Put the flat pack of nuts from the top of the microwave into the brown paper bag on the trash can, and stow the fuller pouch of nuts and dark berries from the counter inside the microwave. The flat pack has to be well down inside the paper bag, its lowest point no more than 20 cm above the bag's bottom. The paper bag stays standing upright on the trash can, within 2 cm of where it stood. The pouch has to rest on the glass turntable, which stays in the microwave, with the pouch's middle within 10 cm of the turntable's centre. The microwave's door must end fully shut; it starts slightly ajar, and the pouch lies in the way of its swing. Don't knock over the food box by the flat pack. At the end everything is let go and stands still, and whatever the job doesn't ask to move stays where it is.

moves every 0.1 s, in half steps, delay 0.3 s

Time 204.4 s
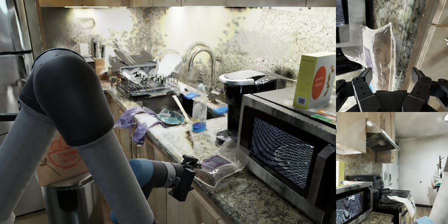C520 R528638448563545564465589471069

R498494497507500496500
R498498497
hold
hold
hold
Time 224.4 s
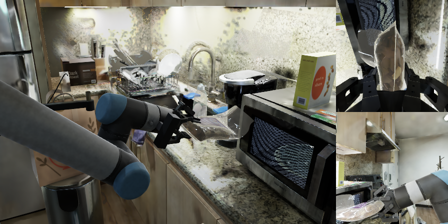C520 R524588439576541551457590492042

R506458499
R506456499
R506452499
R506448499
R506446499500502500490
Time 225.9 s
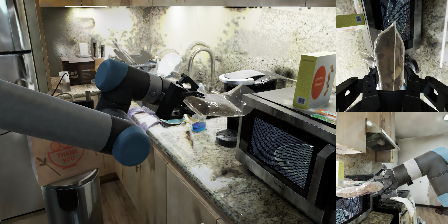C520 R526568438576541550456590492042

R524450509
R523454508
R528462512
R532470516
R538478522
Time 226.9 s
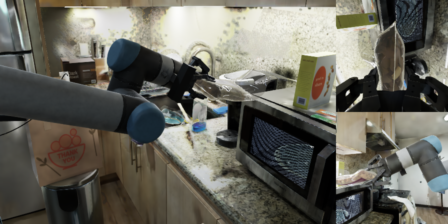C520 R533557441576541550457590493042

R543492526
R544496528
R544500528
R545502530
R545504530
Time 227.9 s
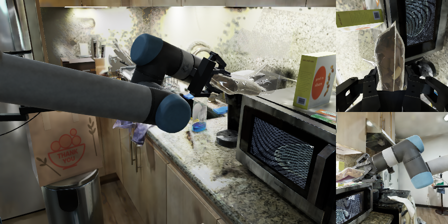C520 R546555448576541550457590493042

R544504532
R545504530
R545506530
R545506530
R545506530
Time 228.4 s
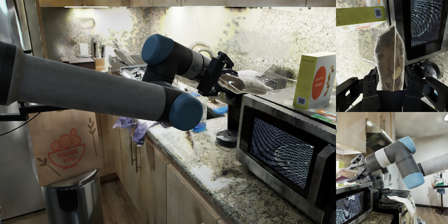C520 R553556452576541550457590493042

R543506531
R535504524
R533504525
R536506526
R539506528
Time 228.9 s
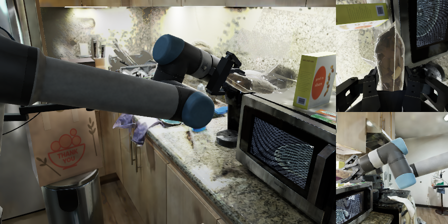C520 R559557455576541550457590493042

R542506529
R543506531
R543506531
R543506531
R543506531
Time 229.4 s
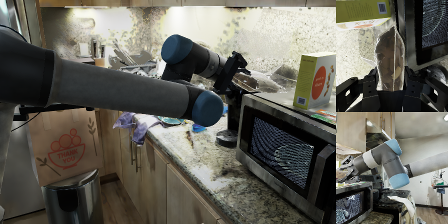C520 R564557458576541550457590493042

R535506524
R532510523
R528514521
R525516520
R525518520
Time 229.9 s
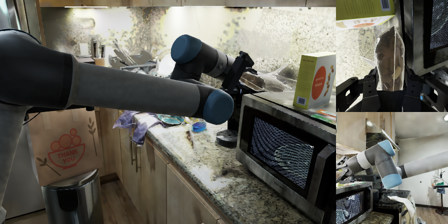C520 R570557462576541550457590493042

R523518519
R522516517
R521516516
R519514517
R518512515
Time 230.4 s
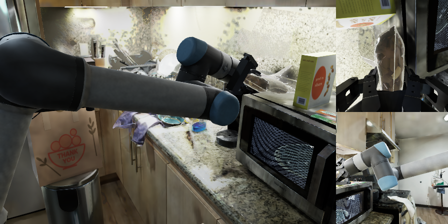C520 R574559464576541550456590493042

R515512514
R514510513
R512510514
R511508512
R511508512
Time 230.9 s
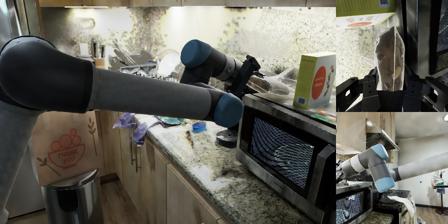C520 R577561466576541550456590492042

R509508511
R509506511
R508506509
R508506509
R508506509
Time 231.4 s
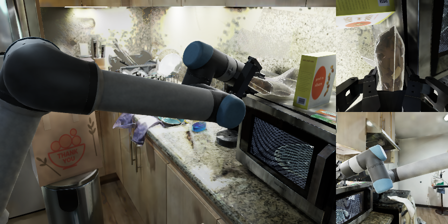C520 R578562467576541550456590492042

R508506509
R508508509
R508508509
R508508509
R508506509
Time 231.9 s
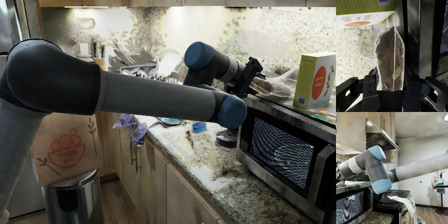C520 R579563467576541550456590492042

R508506509
R505504509
R504504507
R502504508
R501504506
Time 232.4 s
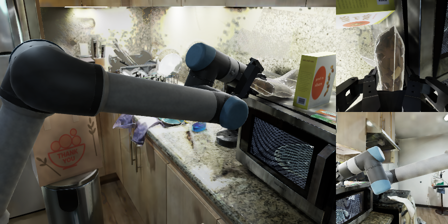C520 R580563468576541550456590492042

R501502506
R500502504
hold
hold
hold
hold
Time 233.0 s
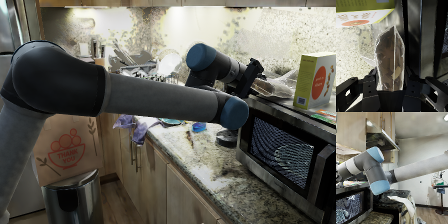C520 R580564469576541550456590493042

hold
R501500497500500500515
R501500497500500500515
R501500497500500500515
R501500497500500500515
R501500497500500500513
hold
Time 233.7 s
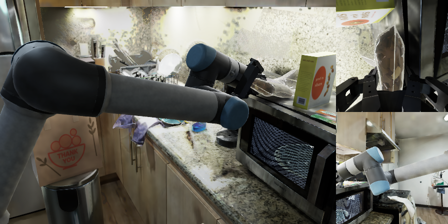C520 R580564469576541550456590493043

hold
hold
hold
hold
hold
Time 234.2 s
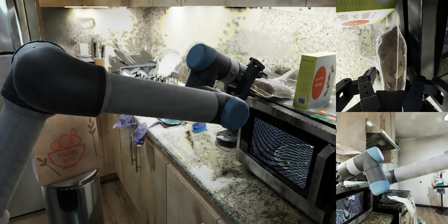C520 R581564468576541550457590493056

hold
R490494494
R482490489
R475486485
R471484482
R471484482
R472484484
R478486485
R479488487
R481490488
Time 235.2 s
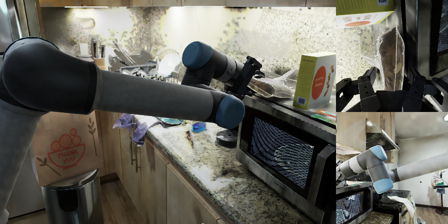C520 R577562466576541550456590493056

R481490488
R484490488
R485490490
R486492492
R488492491
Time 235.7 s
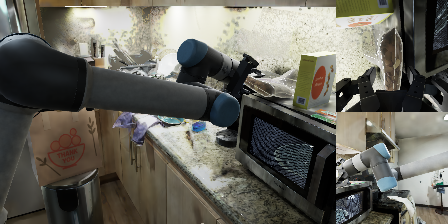C520 R574560464576541550456590493056

R489494493
R489494493
R492494493
R493494495
R493494495
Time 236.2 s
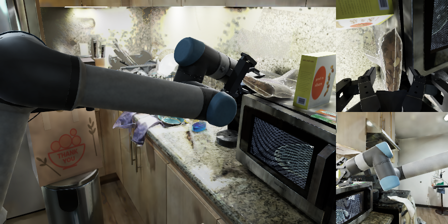C520 R572559463576541550456590493056

R494494497
R494496497
R494496497
R494496497
R495496496
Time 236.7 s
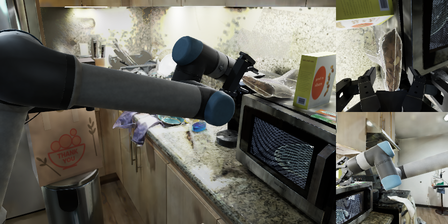C520 R570558462576541550456590493056

R495496496
R494498494
R493498495
R494498497
R496498498
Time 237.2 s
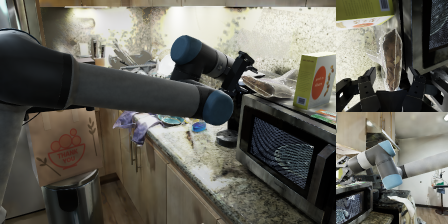C520 R570558461576541550457590493056

hold
hold
hold
hold
R501500497
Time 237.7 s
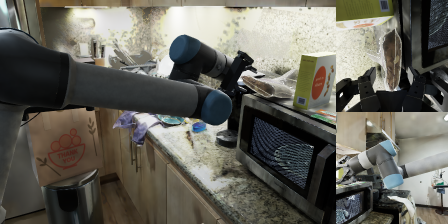C520 R569557461576541550456590493056

R505504493495498499500
R510508485489498497500
R516512477481494495500
R524518465472492495500
R531522454464490493500
R536526442458486492500
R540528433450484490500
R544530424445480488500
R546532416440476488500
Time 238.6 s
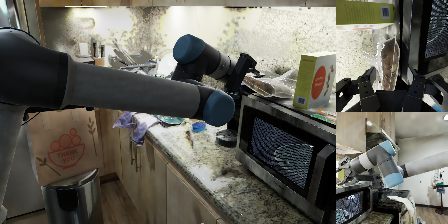C520 R571560457575545548459589481056

R548534407436472489500
R548536399434468490500
R546538392432466491500
R544540389430462492500
R541540384430460494500
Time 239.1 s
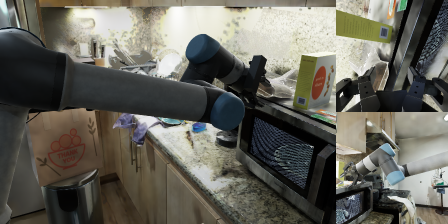C520 R578565445573554541467581452056

R538540381431458496500
R535540380432454498500
R529538379435452499500
R526538381437452499500
R521536384440450500500
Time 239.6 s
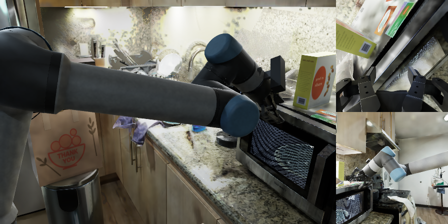C520 R584572428568565534482559421056

R515534387445450502500
R511532392448452502500
R508528398453452502500
R505526405458456503500
R503522413463458503500
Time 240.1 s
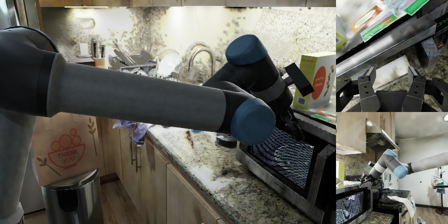C520 R588579410560575527505530405056

R501518421467462503500
R499514431472466504500
R499512443477470504500
R499508454481476504500
R500504468487482501500
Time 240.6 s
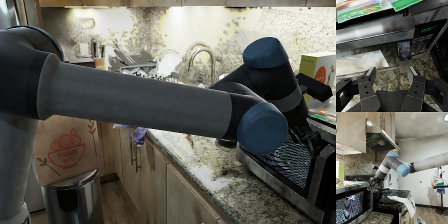C520 R588583396553582522527509404056

R501500478491490501500
R503498489496494500500
R501496495
R503496498
R502496499
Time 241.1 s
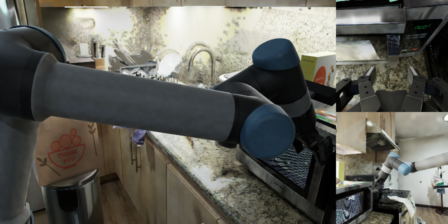C520 R588585389549585521538501407056

R502496499
hold
hold
hold
hold
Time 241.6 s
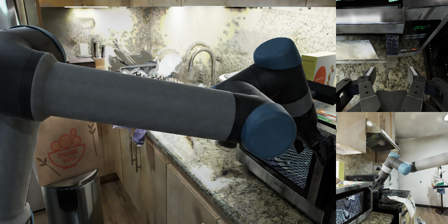C520 R588585389549585521539500408056

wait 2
R509508504
R518514508
R528522512
R532526516
R535528517
R532528516
R530526515
R526526513500500500495
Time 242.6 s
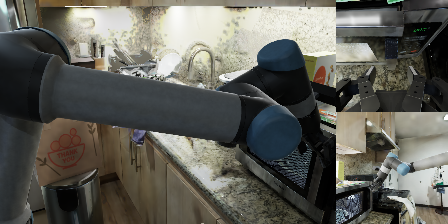C520 R591586390549585521539500408056

R523526512500500500495
R520524511500500500495
R519524510
R517522509
R515520510
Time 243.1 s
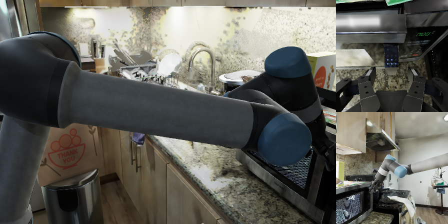C520 R595590391549585521539500408054

R514518508
R512518509
R511516507
R510516506
R508514507
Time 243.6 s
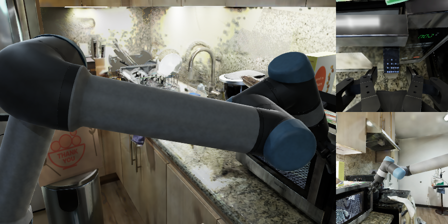C520 R597592392549585521539500408051

R508514507
R507512505
R507512505
R506512506
R506512506
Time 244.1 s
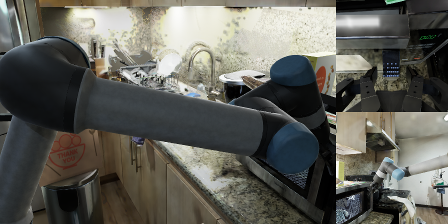C520 R599594393549585521539500408051

R506512506
R506512506
R506512506
R507512505
R507512505
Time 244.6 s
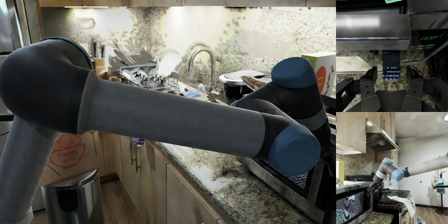C520 R600595393549585521539500408051

R507512505
R505510504
R503508505
R502506503
R502506503
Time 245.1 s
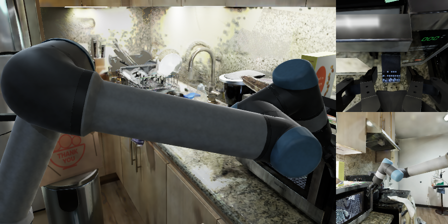C520 R600596394549585521539500408051

R502506503
R502506503
R501504502
hold
hold
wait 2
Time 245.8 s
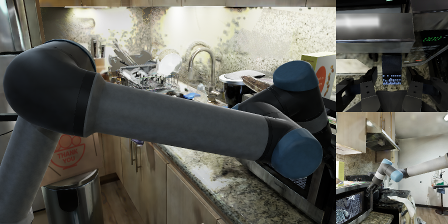C520 R601597394549585521539500408051

R500498500500500500460
R500498500500500500460
R500498500500500500460
hold
R498500501500500500462
R498500501500500500477
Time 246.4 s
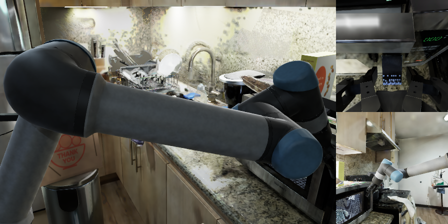C520 R601597394549585521539500408045

R498500501500500500478
R498500501500500500478
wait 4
R487500498500502500490
R475500493500506500490
R464500491500510500490
R457500490500514500490
R455500489500514500490
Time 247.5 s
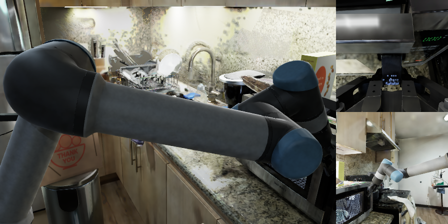C520 R601596394549585520538500408022

R452500489500516500490
R452500489500516500490
R456500491500514500490
R457500493500514500490
R455500494500514500490
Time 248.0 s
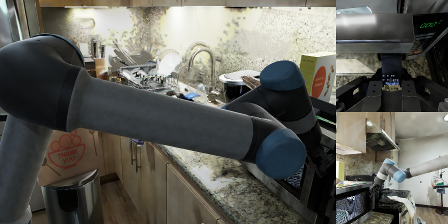C520 R595596392550585517532500405022

R455500494500514500490
R452500493500514500490
R450500494500514500490
R450500494500516500490
R449500495500516500490
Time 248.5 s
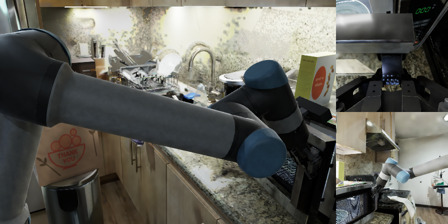C520 R588596391552585513524500403022

R456500496500514500490
R455500498500514500490
R455500498500514500490
R453500499500514500490
R452500500500514500490
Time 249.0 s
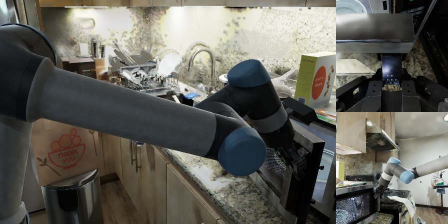C520 R581596390552585509516500401022

R452500500500516500490
R450500501500516500490
R450500501501516502490
R455500503501514502490
R455500503501514502490
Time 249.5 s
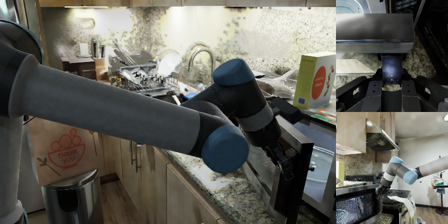C520 R574596389553585504509500400022

R456500504500514500490
R455500505500514500490
R453500506500514500490
R451500507500514500490
R449500508500514500490
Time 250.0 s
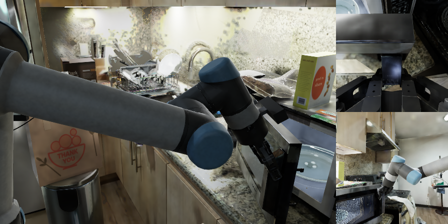C520 R567596390553585500501500400022

R448500507500516500490
R456500507500514500490
R456500507500514500490
R455500510500514500490
R453500511500514500490
